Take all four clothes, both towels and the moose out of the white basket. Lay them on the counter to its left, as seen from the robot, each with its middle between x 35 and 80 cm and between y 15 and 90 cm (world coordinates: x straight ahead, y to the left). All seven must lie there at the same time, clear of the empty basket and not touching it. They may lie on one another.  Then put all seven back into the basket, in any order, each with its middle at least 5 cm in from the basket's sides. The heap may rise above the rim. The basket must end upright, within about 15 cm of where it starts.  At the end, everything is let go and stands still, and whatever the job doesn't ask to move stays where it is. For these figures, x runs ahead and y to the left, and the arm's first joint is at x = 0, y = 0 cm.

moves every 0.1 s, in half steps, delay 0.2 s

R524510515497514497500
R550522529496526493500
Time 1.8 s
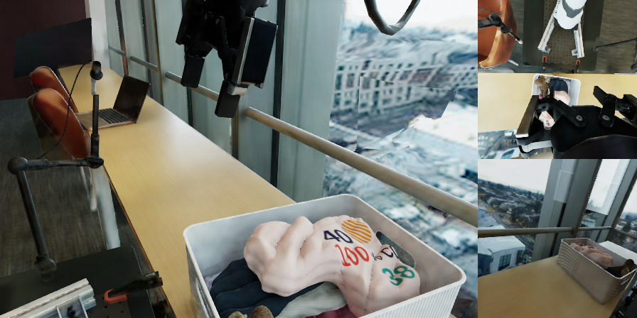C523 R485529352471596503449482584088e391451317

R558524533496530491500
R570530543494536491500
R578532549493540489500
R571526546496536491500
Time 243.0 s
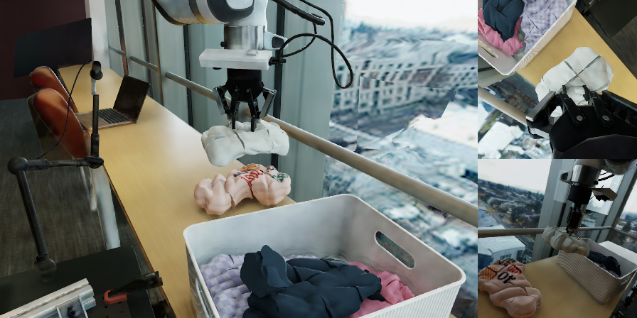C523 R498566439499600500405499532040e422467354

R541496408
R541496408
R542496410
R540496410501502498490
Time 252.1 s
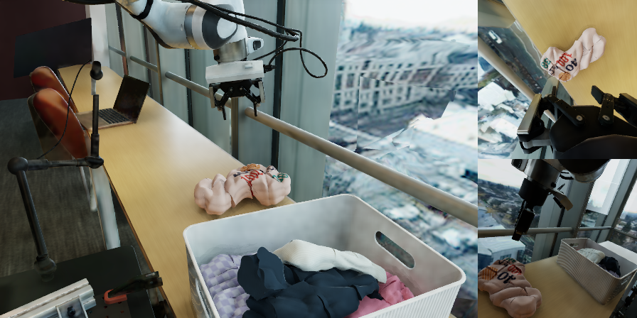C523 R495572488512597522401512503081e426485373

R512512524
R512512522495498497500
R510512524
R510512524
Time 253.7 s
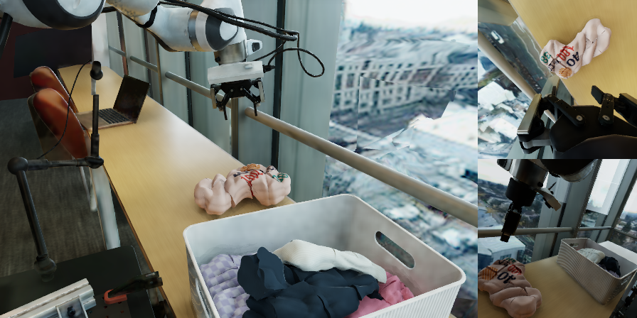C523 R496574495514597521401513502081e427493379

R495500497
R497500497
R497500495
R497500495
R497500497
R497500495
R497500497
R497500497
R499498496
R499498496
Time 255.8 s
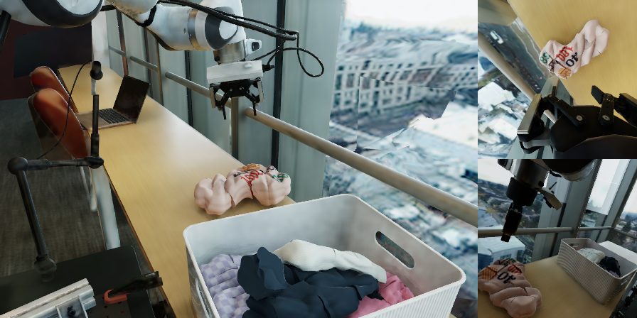C523 R495575494513597520401513501081e427493378

R517606484493496504500
R518606487493496504500
R518606491495496503500
R519604495495496503500
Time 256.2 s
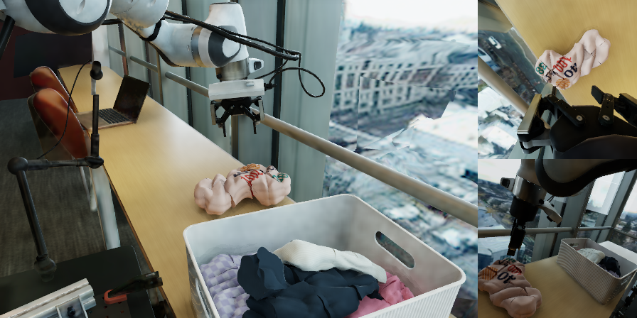C523 R495588488509599514400509501081e429496379

R521602501495496503500
R523602509
R523604519
R524598523
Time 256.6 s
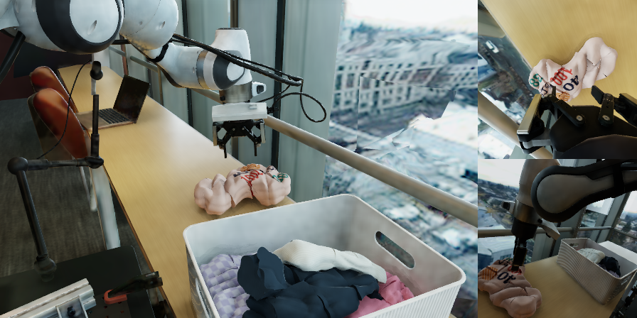C523 R495602484506599509400506500081e431502381

R523584527506498499500
R523570527505498497500
R521552528505498497500
R521542528505498497500
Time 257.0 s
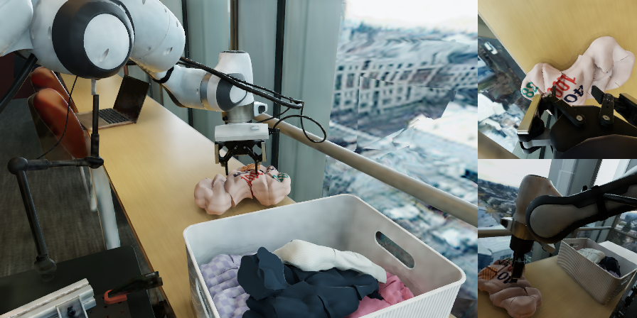C523 R496615484505600507400505500081e433510383

R519534526505498497500
R518532524505498497500
R516526523505496497460
R513520521503496497460
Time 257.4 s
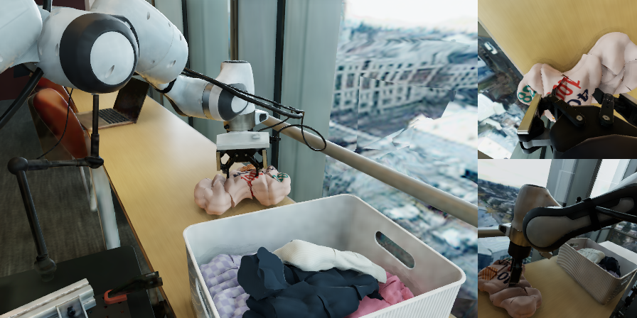C523 R497620485505600508400505500081e434515384

R513516519503498497460
R513514518503498497460
R510514516504498499460
R510514516504498499460
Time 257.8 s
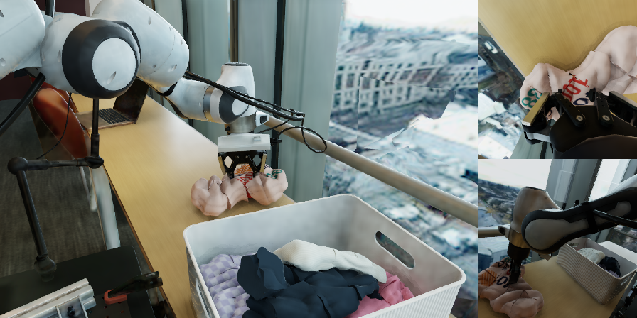C523 R498622485506600508400506500054e434517384

R508514515504498499460
R507510513502498500460
R502506510502500500460
R499506506502500500461
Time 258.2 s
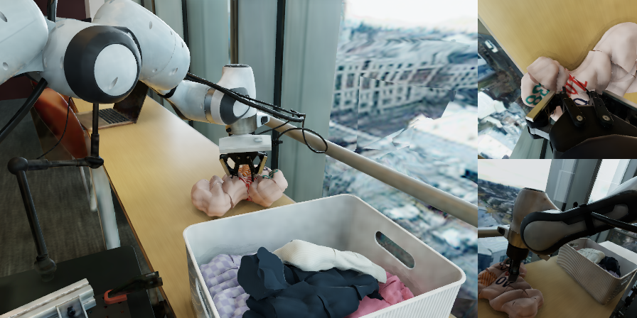C523 R499623486506599509400506499040e434518385

R497504503500500500461
R496504501
R496504501
R496504501
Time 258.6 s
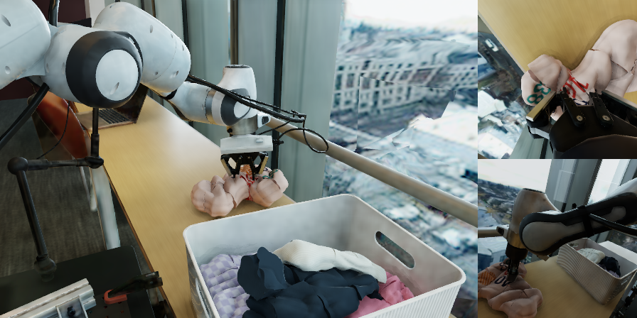C523 R499623487507599510400507499039e434520385

R496504499
R493454496
R490404492
R489356488
R485318481500500500490
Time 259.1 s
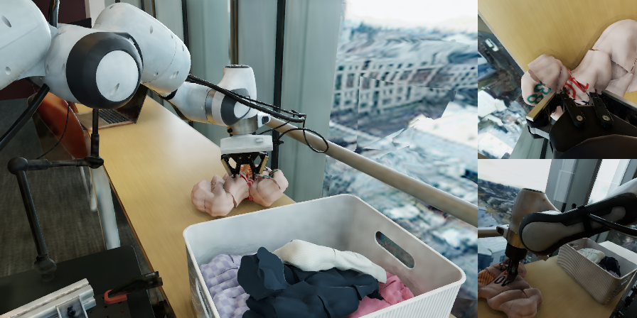C523 R500623487507599510400507499039e434520385

R481348472
R475348459
R473348449495500505490
R480338433494502508490
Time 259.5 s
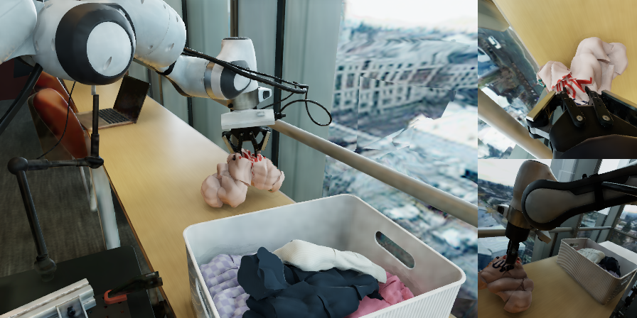C523 R501603490509599513400510499039e433510383

R482370436494502508490
R486364427492500510490
R490362416490500511490
R494350407491500513490
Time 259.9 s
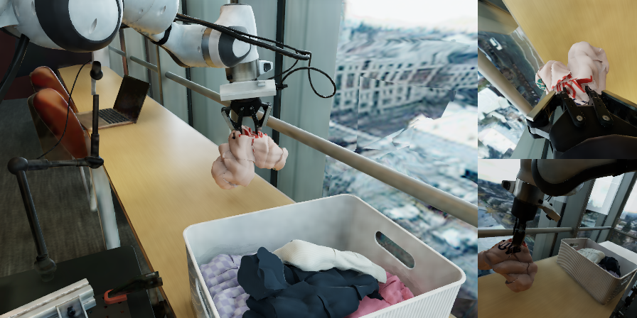C523 R502585486510599511400510499039e431499379

R492378424494500510490
R489386429494500510490
R486396433494500510490
R484400434494500510490
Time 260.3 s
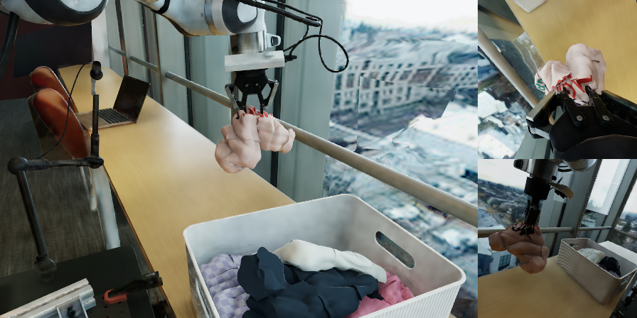C523 R505568478508599507400508499039e431491375

R489396437496500509490
R488416449498500509490
R485440465498500509490
R482462476500500508490
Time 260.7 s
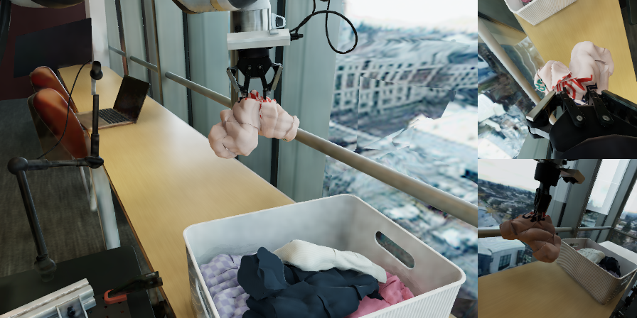C523 R506557471506600504400506498039e430487372

R479474482499500506490
R480478484501500506490
R482478484501500506490
R484478483
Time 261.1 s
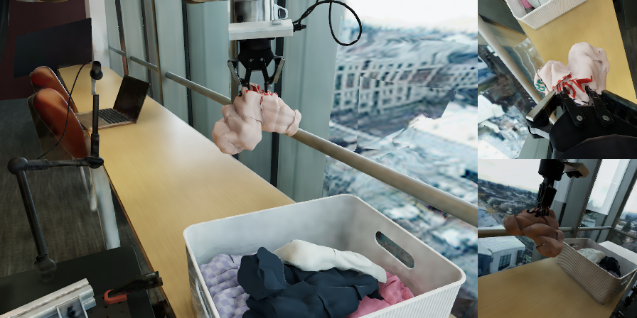C523 R506554469505600504400505498039e430485370

R486480485
R490488486
R494496491
R497504497
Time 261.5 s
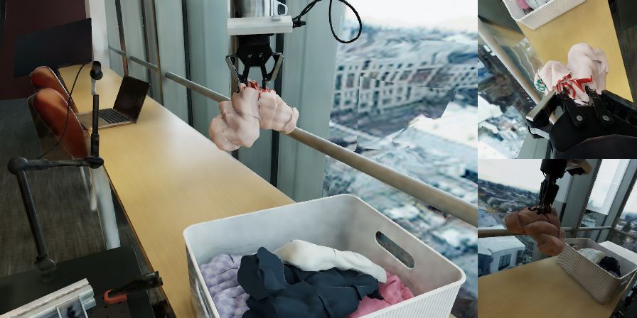C523 R504551468503600504400503499039e430484369

R500506500
R503506503
R503502505
R506500507
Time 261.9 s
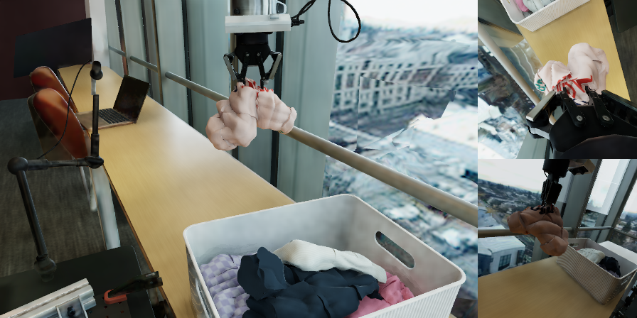C523 R503551466502600504400502498039e429482368

R506500507
R506500507
R506498507
R505500505
R503500505
R503500503
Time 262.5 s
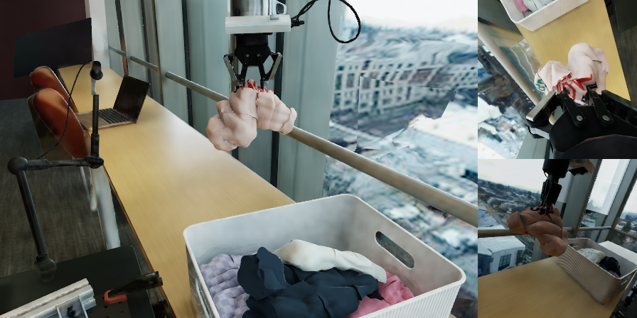C523 R503551467503600504400503498039e429482368

hold
hold
hold
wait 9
R507494471
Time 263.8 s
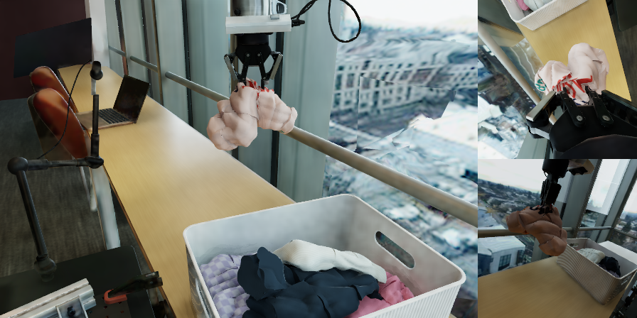C523 R504551467503600505400503498039e429482368

R512486441
R518478415
R517476393498502500490
R510476382
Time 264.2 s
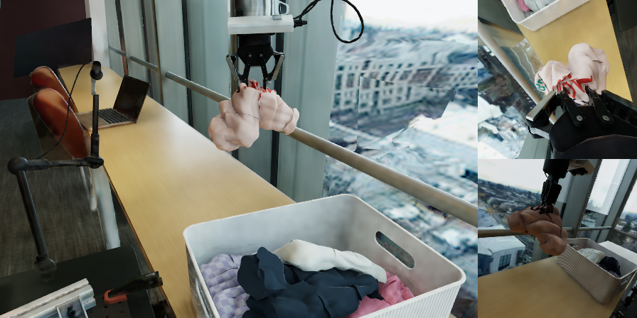C523 R506551465503600504400503499039e430482367

R502480382499504502490
R496488384499508502490
R494494382499512502490
R494498384500512502490
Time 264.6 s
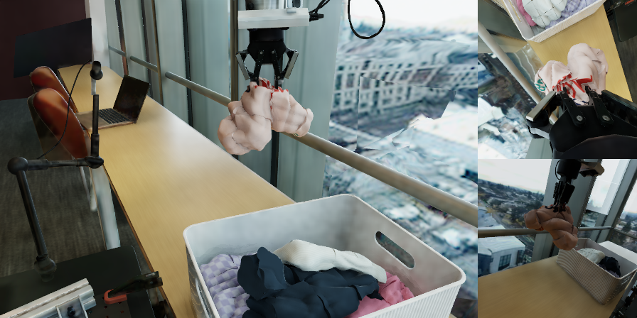C523 R511548452503600503400503501039e429475360

R494498384500514502490
R496498382500514502490
R494498382500514502490
R494496384500512502490
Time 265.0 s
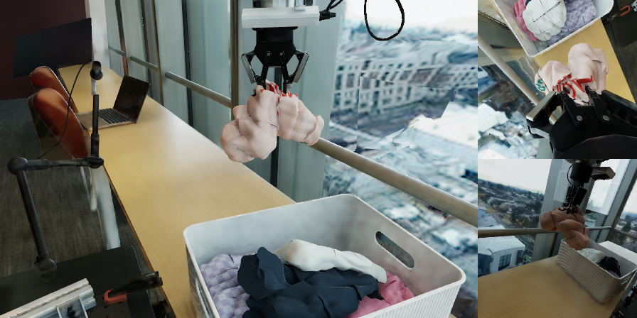C523 R514547437503600502400503509039e426469353

R495498386500512502490
R495498388502512501490
R495498388502512501490
R495498388502512501490
